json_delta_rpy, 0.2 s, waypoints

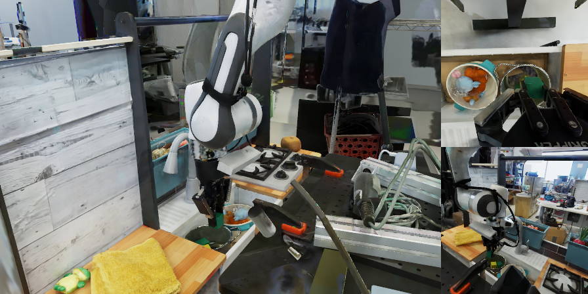R 524 32 142, -14 4 -99, -2 100 4, 29. Camera 80 676 646, 52 -77 -37, -83 -56 0

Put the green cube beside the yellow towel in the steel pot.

{"arm": {"position": {"x": 2.3, "y": -0.4, "z": -37.8}, "rotation": {"roll": 0.4, "pitch": 1.1, "yaw": 0.9}, "grip": 0.00}}
